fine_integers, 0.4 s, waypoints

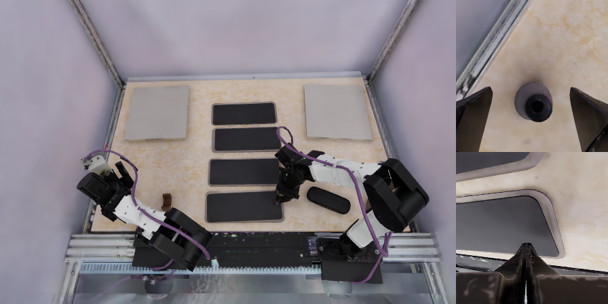R 155 -76 34, 0 28 -96, -25 -93 -27, 0. L 162 501 89, 68 48 -56, 58 -81 1, 84. Camera -190 39 984, 48 7 -87, 7 -100 -4
15461,-7616,3376,-28360,3625,573,0,16202,50063,8947,-24271,-7811,-12983,8430

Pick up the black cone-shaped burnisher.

15322,-7854,2855,-28423,3713,557,0,16577,50191,6104,-24290,-7839,-12987,6992
